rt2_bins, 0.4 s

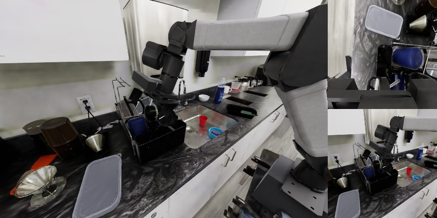R 383 273 418, 15 32 -93, 98 6 18, 33. Camera 84 463 620, 75 -47 -47, -53 -84 -1

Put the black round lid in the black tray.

0 113 89 129 136 133 74 255
